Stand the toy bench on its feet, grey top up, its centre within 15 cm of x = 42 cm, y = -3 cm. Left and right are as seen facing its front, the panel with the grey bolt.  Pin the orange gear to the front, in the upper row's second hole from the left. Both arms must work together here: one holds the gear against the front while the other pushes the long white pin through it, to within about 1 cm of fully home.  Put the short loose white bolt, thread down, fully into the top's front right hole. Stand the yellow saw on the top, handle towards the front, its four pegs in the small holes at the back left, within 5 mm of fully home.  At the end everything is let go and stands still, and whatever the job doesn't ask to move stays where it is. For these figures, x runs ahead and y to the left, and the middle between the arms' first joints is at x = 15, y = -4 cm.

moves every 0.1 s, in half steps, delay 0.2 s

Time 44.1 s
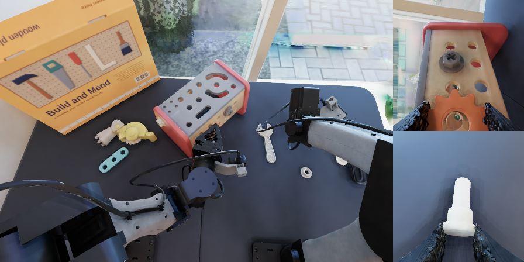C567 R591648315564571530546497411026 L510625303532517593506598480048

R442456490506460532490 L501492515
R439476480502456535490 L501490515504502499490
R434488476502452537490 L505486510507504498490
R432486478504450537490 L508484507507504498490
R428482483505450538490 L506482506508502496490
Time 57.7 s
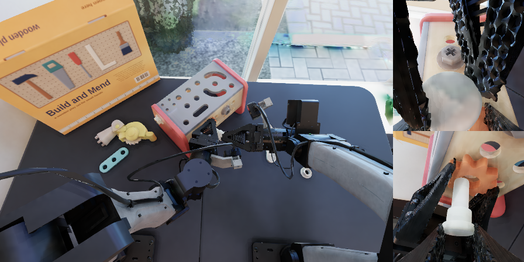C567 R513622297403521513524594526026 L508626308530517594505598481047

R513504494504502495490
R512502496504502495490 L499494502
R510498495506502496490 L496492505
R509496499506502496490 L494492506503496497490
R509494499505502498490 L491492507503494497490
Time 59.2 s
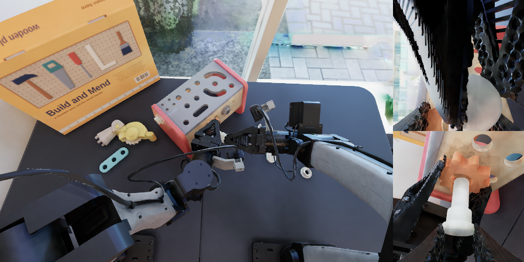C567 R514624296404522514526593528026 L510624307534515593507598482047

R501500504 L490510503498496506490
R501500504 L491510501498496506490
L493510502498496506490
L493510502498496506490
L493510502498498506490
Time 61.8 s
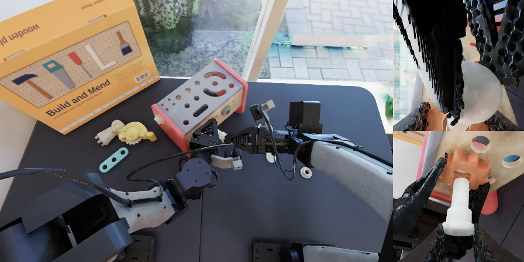C567 R514624297404523515527592528026 L508625308532516593504598481048

R496500492 L495504496
R497502490 L495504496
R497502490 L497502497
R498502489
R498502489 L499494502
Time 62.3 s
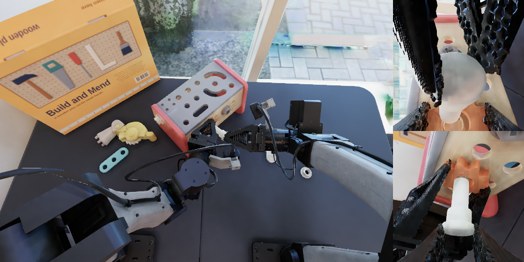C567 R514623298404523515527592528026 L507626307532517593503598481048

R500502489 L499494502
R499502491 L499494502
R499498496 L500494500
L499496502
hold
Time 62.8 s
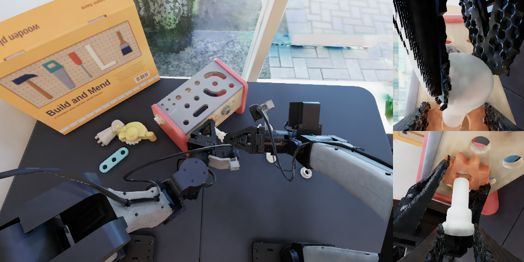C567 R514624297404523515526593527026 L507626307533517593504598481048

hold
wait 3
R498502499
R496502501
R494502504
R493502508
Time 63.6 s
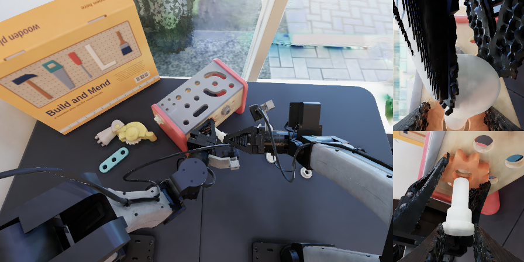C567 R514624296404523515526592528026 L507625308533516593505598481048

R494502511
R494504511
R494504511
R494506511
R494506511
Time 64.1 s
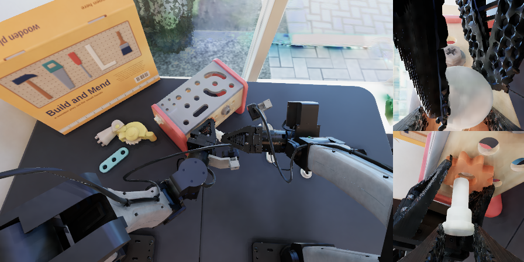C567 R512623297404522514526592528026 L507625308533516593505598481048

R494506511
R493508512
R493508512
R493508514 L503502497
R493510514 L503502497
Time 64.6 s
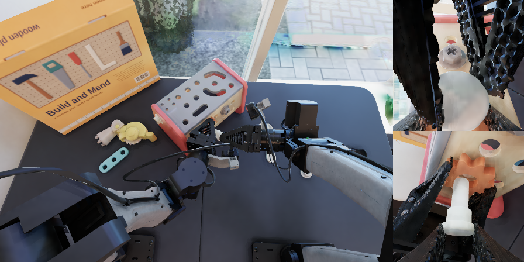C567 R511623297404522514525593527026 L507625308533516593505598481048

R495510515 L503502497
R495510513 L503502499
R497510514 L503502499
R497510514 L503502499
R497510514 L503502499
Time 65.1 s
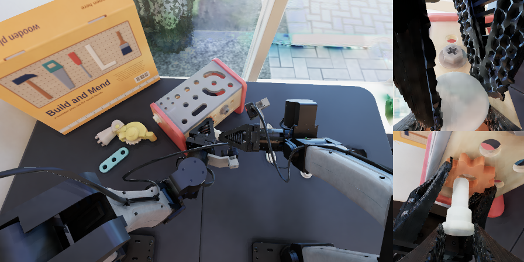C567 R511623298404522514525593526026 L506625308532516594505598482048

R498510512 L503502497
R499508510 L505502498
R499506508 L506502496
R499504508 L508500496
R500502506 L508500496
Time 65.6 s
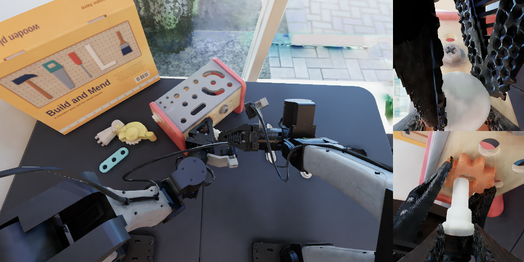C567 R510623298403521514524593528026 L506626309531516594505598481048

R502502507 L508498496
R502502507 L508498496
R502502507 L508498496
R502502507 L508498496
R502502507 L508498496
R500502506 L508498496
R502502507 L505498498
R502502507 L505498498
R505502504 L505498498
R508502501 L505498498
R510500497 L505498498
R513500494499504496490 L505498498
R513500494499504497490 L505498498
R511498493 L505496498
R510496495 L504496499
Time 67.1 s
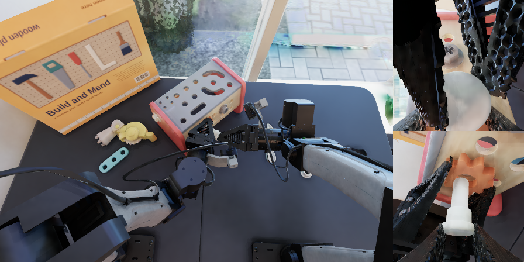C567 R510624298403522514525593528025 L506626308531517594504598481048

R510496495 L504496499
R510496495 L504496499
R510496495 L504496499
R506496494 L503496499
R504496495 L502496501
R501490490 L478498513502488501490
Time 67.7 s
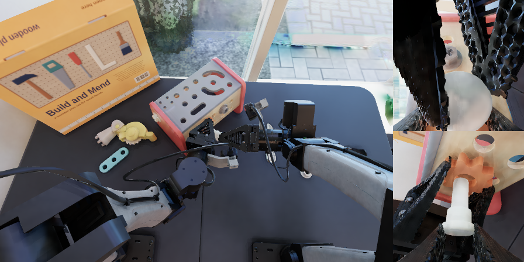C567 R511625298404524515527592527025 L508626307534517592504598481048

R500488489 L467500522501482503490
R500492489498496506490 L470502519501482503490
R500494489498496506490 L471504517499484502490
R497494490498496506490 L476504515499486502490
R496494492 L484504509499492502490
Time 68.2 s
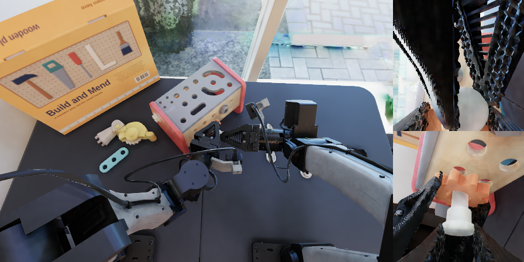C567 R512625298405526517530592527025 L510625306538516591505598481048

R498496493 L492504504
R498498495 L497504501
L500504500
L501504498
L501504498
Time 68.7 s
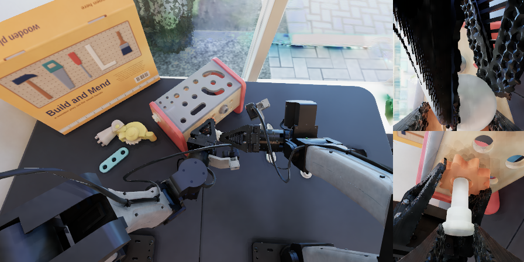C567 R511624297404524515527592527025 L507625308533516593505598482048

L501504498
L500504500
L501504498
L501504498
L501504498
L501504498
R501500496501504498490 L498506499
R502498494 L496506499
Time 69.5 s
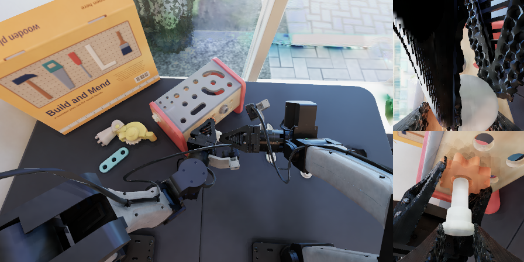C567 R511624297404523515527592527025 L507625308533516593505598482048

R502500494 L496506499
L494506500
R502504501 L494506500
R502504501 L494506500
R500504500 L494504500
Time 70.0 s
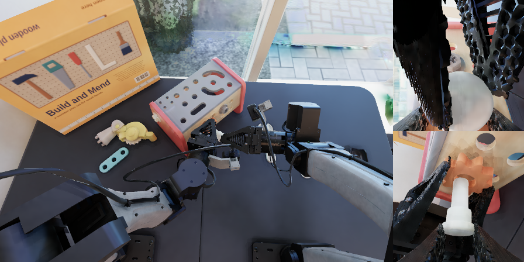C567 R512623297404523517527592527025 L508625307534516593505598481048

R500504500 L494504500
L494504500
L496502499
hold
hold
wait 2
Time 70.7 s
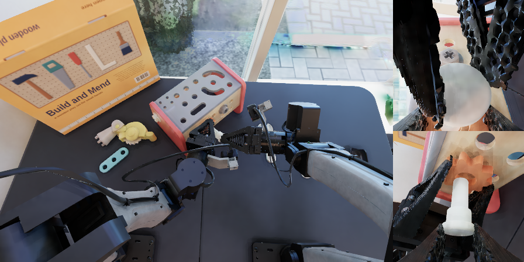C567 R512623297404523517527592527025 L507626308533516593505598481048

R501504504 L500498500
R500504506 L499498502
R497504509 L497498503
R496506511 L496496505
R495506515 L495496507
R492506516 L498494506
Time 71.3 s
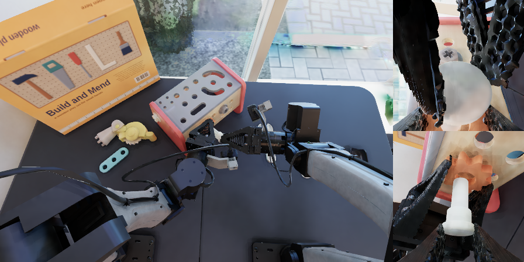C567 R512624297404524517528592527025 L506626308533517593504598481048

R489506517 L499494504
R489506519 L501494503
R489504519 L501494503
R489504519 L501494503
R489502519 L501494503
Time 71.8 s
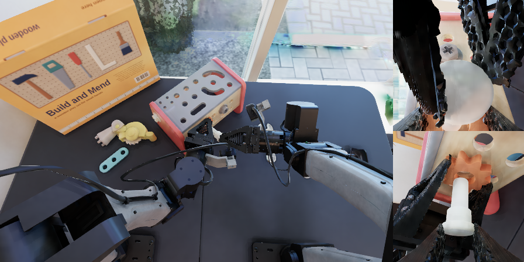C567 R511624297404524517528592526025 L505626308532517593504598481048

R489502519 L499494502
R491502520 L499494502
R491504520 L500494500
R493504521 L500494500
R491504520 L500494500
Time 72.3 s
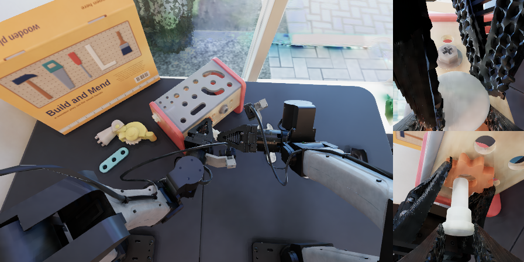C567 R510624298404524517528593526025 L506626309533517593505598480048

R493504521 L503494499
R493504519 L503494499
R493504519 L503494499
R493504519 L503494499
R493504519 L503494499
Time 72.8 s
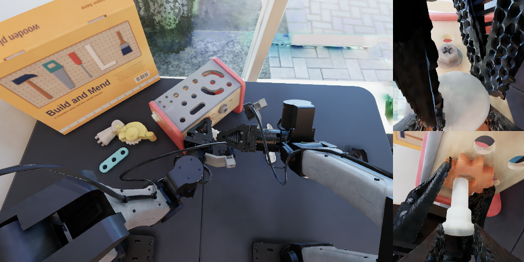C567 R510624298404524517527593525025 L505626309533517593505598480048

R496504518 L505494498
R496500516 L504494499
R499498515 L504494499
R502494507 L506496500
R504494501 L506500500
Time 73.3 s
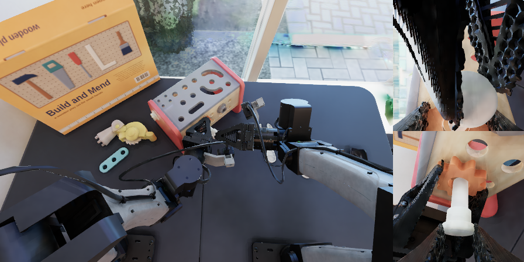C567 R509625300405524517528592526025 L504626309532517593504598481048

R503496499 L504500499
R501496496 L504500499
R501496496 L504500499
R501496496 L504500499
R499496496 L504500499
R499496496
R499496496
R499496496
R499496496
R499496496
R499496496
R499498497
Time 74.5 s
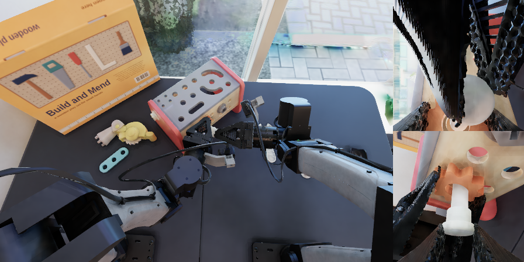C567 R508625301405525517529592527025 L505625309532516593505598481048

L499504502
L500504500
L500504500
R498498499 L499504502
R496498501 L499504504
R497498503 L496504505
R496500505 L494504506
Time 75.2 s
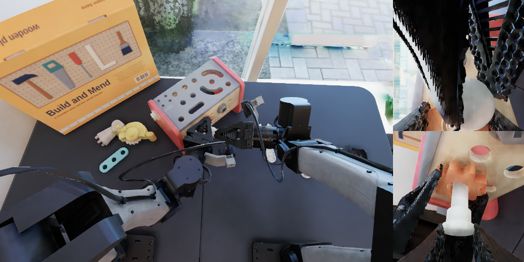C567 R508625300404524517528592527025 L505625309532516593505598481048

R497500508 L494502504
R497500509 L497500503
R497500509 L494500504
R497500508 L494500504
R497500509 L494500504
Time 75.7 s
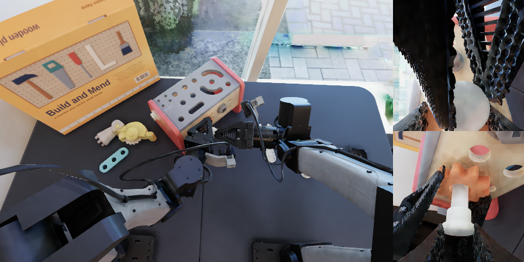C567 R508625300404524517528592526025 L506626309533516593505598481048

R497500508 L494500504
R497500508 L494500504
R498502506 L495500502
R498504506
R499504504
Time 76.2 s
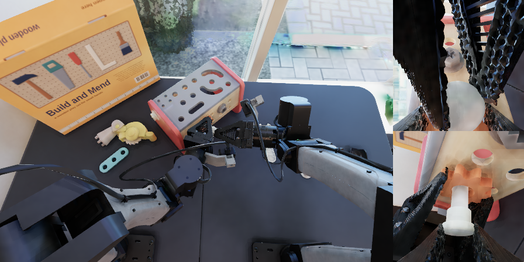C567 R508624301404524517528592527025 L505626309533516593505598481048

R501506504
R501506503
R501504503
hold
hold
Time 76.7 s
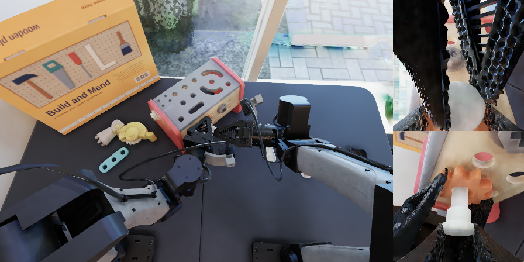C567 R508624301404523517527592527025 L505625309533516593505598481048

hold
R502504501
R502504501
R502506501
R504508501
R503508503
R501504503
hold
R499502502
R497502501
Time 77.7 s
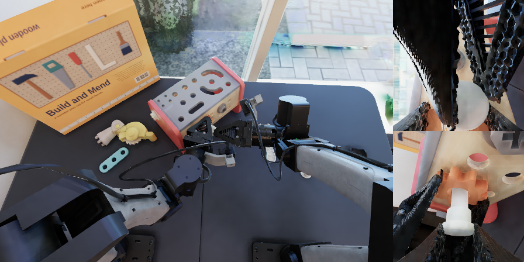C567 R508625302404524517528592527025 L505625309533516593505598481048

R497502503
R497502503
hold
hold
hold
R497502503 L499504497500502500490
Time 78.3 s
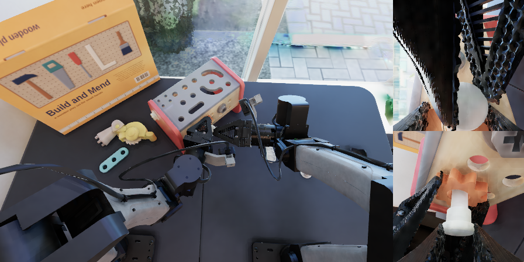C567 R507625302404524517528592528025 L505625309533516593505598481048

R494502506 L499506497499504502490
R493502508 L498508495499508502490
R492502510 L498508493500510500490
R492502510 L501506492500510500490
R492502512 L504502495500508500490
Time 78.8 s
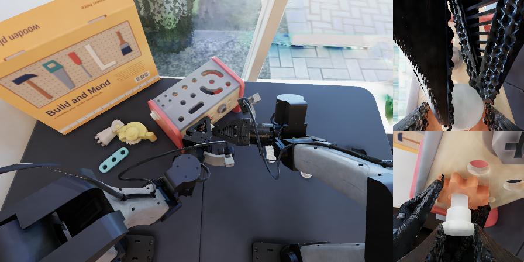C567 R506625303404524517528592528025 L504626309534517593505598481048

R494502511 L504504495
R495502509 L504504495
R495502507 L502502494
R495502509 L501502496
R495502509 L501502496
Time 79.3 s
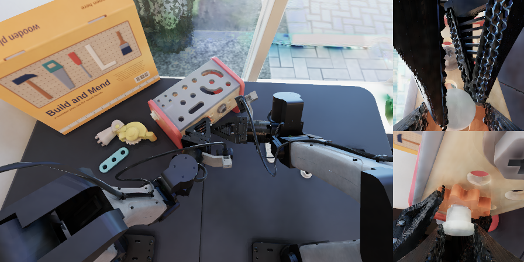C567 R505625305404524517528592527025 L505626309537517592505598480048

R494502511 L503502497
R495502509 L504502495
R495502507 L504502495
R498502506 L503502497
R498502506 L503502497
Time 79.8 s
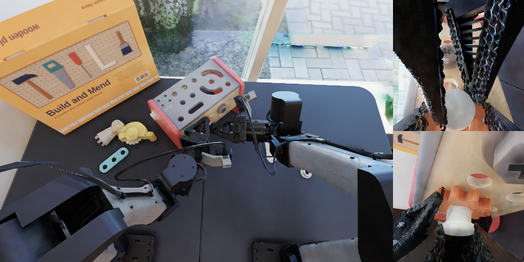C567 R504625305404523516527593526025 L504626309536516592504598481047

R498500506 L503502497
R498502506
R498500506
R498500506
R500500506 L503502497
R500500506 L503502497
R501500504 L503502497
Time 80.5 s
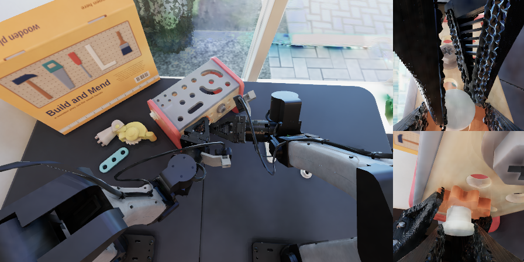C567 R504625305404523516527593527025 L504626309536516592504598481047

R501500504 L503502497
R501500504 L503502497
R501500504 L503502497
R501502503499502497490 L506498500
R501504503 L508494501500500500490
L512492502
L514492503
L514492503
L514492503
L512490502
L510490501
L509490499
L509492499
L511494500
L512498502
L512498502
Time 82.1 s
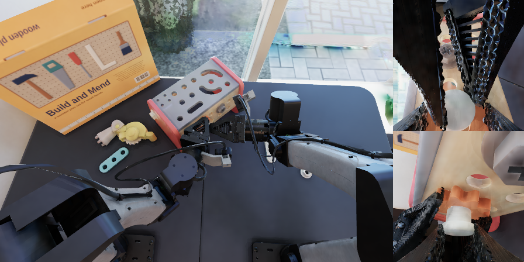C567 R504625305404523516527593526025 L503626309535517592503598480048

L513498500
L511496500
L511494498
L512494496
L514494497
L514494497
L514494497
R502504501 L514494497
R502504501 L514494497
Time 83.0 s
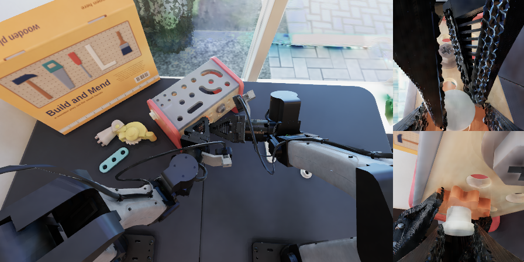C567 R504625305404523516527593526025 L503626309534517592503598480048

R502504501 L514494497
R502504501 L511494498501504496490
R502504501 L511494498501504496490
R502504501 L512494496501504496490
R502504501 L511494498501504496490
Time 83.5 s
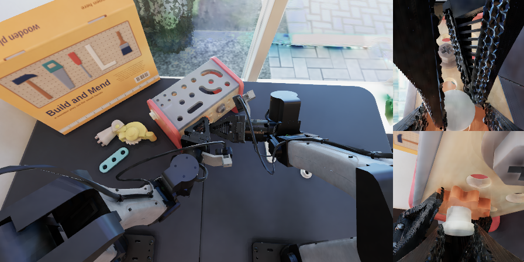C567 R504625305404523516527593526025 L503626309533518593503598480048

R502504501 L511494498501504496490
R502504501 L511494498501506496490
R502504501 L511494498501506496490
R502504501 L511494498501506496490
R502504501 L511494500501506496490
R502504501 L508494503501504496490
R502504501 L511492504501504496490
R502504501 L513490505501504496490
L513490505501504496490
R502504501 L513490505501504496490
R502504501 L513494505501504496490
L513498505501504496490
L512498502501504496490
L512498502501506496490
L509494499501506496490
L505490498501506496490
L505490498501506496490
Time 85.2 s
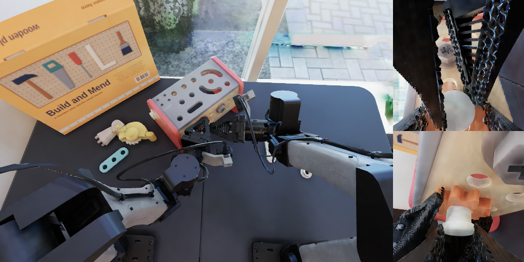C567 R504625305404523516527593526025 L503626310533517593503598481048

L505490498501506496490
L508492496501506496490
L510494497501506496490
L510494495501506496490
L510494495501506496490
L512494496501506496490
L510494495501506496490
L510494495501506496490
L510494495501506496490
L510494495501506496490
L510494495501506496490
L510494495501506496490
L510494495501506496490
L510494495501506496490
L510494495501506496490
L510494495501506496490
L510494495501506496490
L510494495501506496490
R502504501 L509494499501506496490
R502504501 L506494502501506496490
R502504501 L509492503501506496490
R502504501 L513490505501506496490
R502504501 L513490505501506496490
R502504501 L513490505501506496490
R502504501 L510488501501506496490
R502504501 L508486501501506496490
R502504501 L506488500501506496490
R502504501 L505490498501506496490
R502504501 L509494499501506496490
R502504501 L510500501501506496490
R502504501 L510500501501506496490
R502504501 L510500501501506496490
R502504501 L511500500501506496490
R502504501 L511496500501506496490
R502504501 L510494497
R502504501 L510494495
R502504501 L510494495
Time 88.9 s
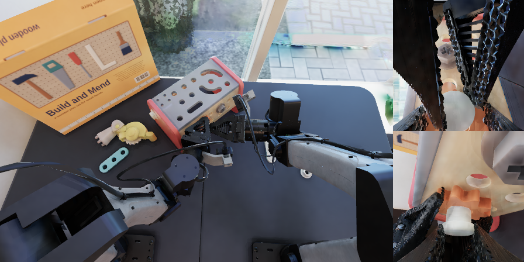C567 R504625305404524516527593526025 L504626310533517593504598481048

R502504501 L510494495
R502504501 L510494495
R502504501 L510494495
R502504501 L510494495
R502504501 L510494495
R502504501 L510494495
R502504501 L510494495
R502504501 L510494495
R502504501 L510494495
R502504501 L510494495
R502504501 L510494495
R502504501 L510494495
R502504501 L510494495
R502504501497506497490 L510494497501506496490
R501502498494508494490 L507492498501508496490
R501502496493512491490 L506492500501510496490
R501500496491514488490 L506492500499512496490
R502500494491516488490 L504492499499512496490
R503500492491516488490 L504494499499512496490
R501500492493516491490 L503494499501510496490
R501500490493514491490 L503492497501510496490
R504502489496510494490 L503492497501508496490
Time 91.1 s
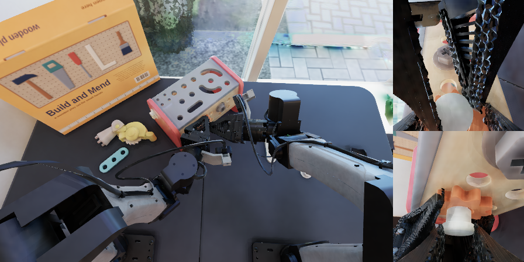C567 R503625306407529520533592520025 L504626310535517592504598480048

R504502489498508495490 L501492496501508496490
R504502489499506497490 L501494496501508498490
R504502489 L501492496501506498490
R504502489 L502492494501506498490
R504502489 L501492496503506499490
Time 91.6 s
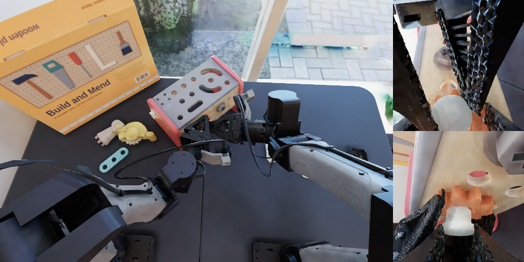C567 R503625306408532524536592517025 L504626311537517591504598480048

R504502489 L502494494503506499490
R505502487 L502494494503506499490
R504502489 L502492494503506499490
R504502489 L501494496503506499490
R504502489 L501494496503506499490
R504502489 L501492496503506499490
R505502487 L502494494503506499490
R505502487 L502492494503506499490
R505502485 L501490496503506499490
R507502486 L501490496503506499490
R507502486 L501488496503506499490
R505502485 L501488496503506499490
R505502485 L503486497503506499490
R507502486 L501486496503506499490
R505502485 L503486497503506499490
R505502485 L503486497503506499490
R505502485 L501486496503506499490
R505502485 L501486496503506499490
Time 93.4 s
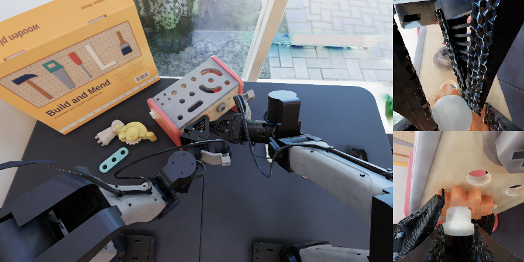C567 R503625306409533524537591517025 L504626311537517591504598480048

R505502485 L501486496
R505502485 L501488498503506499490
R505502485 L501486498503504497490
R505502485 L501486498
R505502485 L501488498
R505502485 L501488498
R505502485 L501488498
R505502485 L501486498
R507502486 L501488498
R508502484 L501488498
R509502482 L501488498
R509502480 L501488498
R509502480 L501490498
R509502480 L500488500
R509502480 L498490499
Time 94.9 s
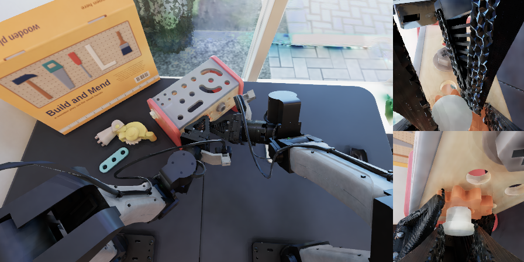C567 R503625306409533525537591517025 L504626310538518591504598479048

R509502482 L498490499
R506502483 L497490501
R504502484 L493490502
R502502488 L490492503
R500502489497496503490 L488492504
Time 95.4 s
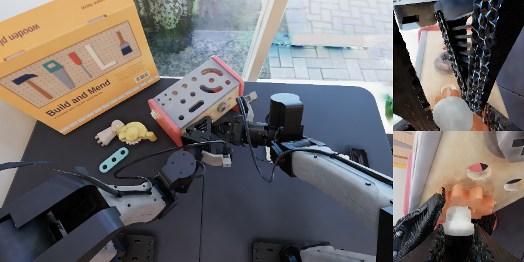C567 R504624305410534527539591517025 L506626310541517590504598479048

R499502491497496503490 L487492506502494501490
R499504491 L487492506502494501490
R498504493 L489494507502494501490
R498504495 L488498509501494503490
R499502496 L488500509501494503490
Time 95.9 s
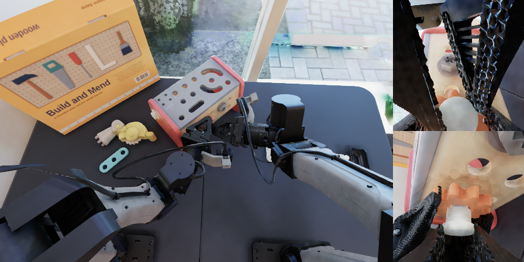C567 R504624304410533527538591517025 L506625309542517589505598480048

R499504496 L488500509501494503490
R499502496 L488500509502494501490
R499502496 L489500507500494500490
R499502496 L492498506
R499502496 L494500504
R498502495 L494500504
R498502495 L494500504
R499502497 L494500504
L495500502
R499502497 L495500502
R499502497 L495500502
R499502497 L497500503
L497500503
R499502497 L497500503
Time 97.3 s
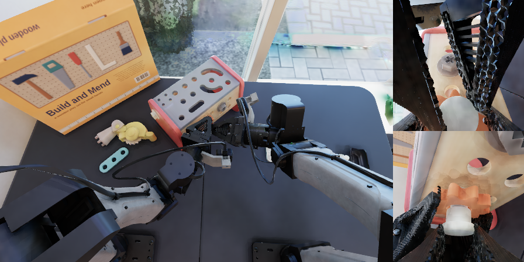C567 R504624304409533527538591517025 L506625309542516589504598480048

R499502497 L497500503
hold
L500504500
L502506501
L502506501
L500508500
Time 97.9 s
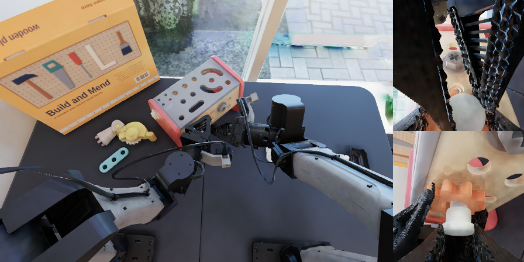C567 R505624304409533526538591517025 L505624310541515590505598481048

L499508502
L499508502
L499508502
L499508502
L499510504
L499510502
L502508501
L503508499
L503508499
